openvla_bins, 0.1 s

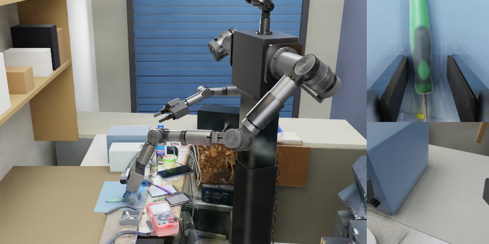R -133 -22 2314, -87 45 -18, -36 -34 87, 80. L -241 314 1795, -43 86 29, -6 -34 94, 26. Camera 927, 0 -94 -34

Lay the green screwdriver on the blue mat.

128 128 128 128 128 128 255 128 128 130 129 128 128 106
